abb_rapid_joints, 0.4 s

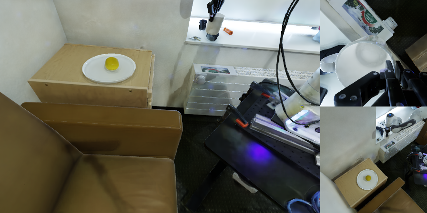R joints -42 22 21 -111 -15 132 -14, 572 -242 170, -1 -5 -100, -1 100 -5, 6. Camera 110 639 449, 45 -51 -73, -70 -72 7
MoveAbsJ [-41.7,21.9,21.2,-110.9,-14.8,131.8,-14.4], vmax, fine, tool0;
g_MoveTo 6.0;

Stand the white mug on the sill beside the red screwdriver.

MoveAbsJ [-46.9,21.6,19.3,-110.1,-13.9,132.5,-23.3], vmax, fine, tool0;
g_MoveTo 0.0;
